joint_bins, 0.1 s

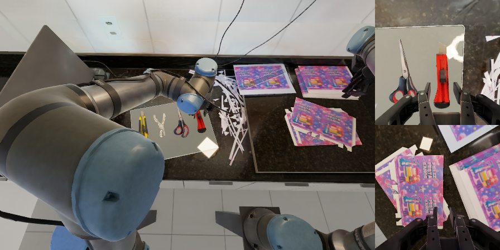R joints -115 -117 -80 -74 88 -90, 541 -711 175, -1 0 -100, 91 -42 -1, 28. L joints -114 -117 -100 -55 90 -37, 487 -63 51, -1 0 -100, 22 -98 -1, 51. Camera 77 -9 771, 44 0 -90, 2 -100 0

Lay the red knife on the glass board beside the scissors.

128 128 128 128 128 128 83 129 137 127 120 128 129 147
